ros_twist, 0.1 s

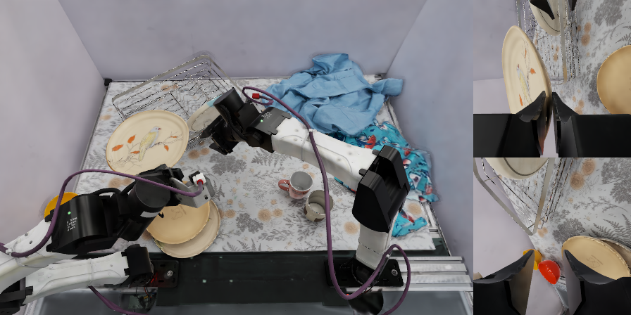R 325 112 200, 53 46 -71, -42 -59 -69, 34. L 180 197 289, 85 -28 -45, -52 -28 -81, 7. Camera -128 22 849, 52 2 -86, 0 -100 -2

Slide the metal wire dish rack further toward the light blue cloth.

right_twist: {linear: {x: -0.023, y: 0.099, z: -0.054}, angular: {x: 0.01, y: 0.09, z: -0.19}}
right_gripper: {position: 0.035}
left_twist: {linear: {x: 0.022, y: 0.079, z: 0.072}, angular: {x: 0.02, y: -0.03, z: 0.19}}
left_gripper: {position: 0.000}
